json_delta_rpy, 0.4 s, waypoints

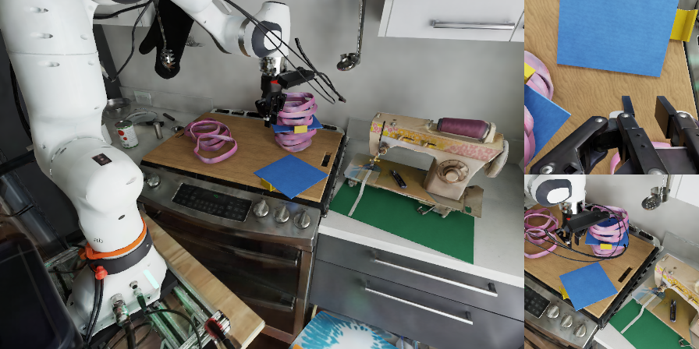R 567 45 247, -5 0 -100, -100 -2 5, 28. Camera -78 -518 646, 59 56 -59, 68 -73 -2

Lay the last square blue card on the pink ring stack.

{"arm": {"position": {"x": -111.8, "y": -73.9, "z": -88.5}, "rotation": {"roll": 0.5, "pitch": -2.7, "yaw": -8.5}}}
